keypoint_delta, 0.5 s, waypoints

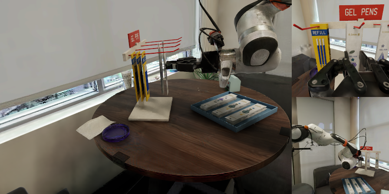R 69 179 694, -98 2 21, 21 2 98, 32. Camera 386, -4 39 92, 100 9 0

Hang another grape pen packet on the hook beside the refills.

R493501504505496529492494466
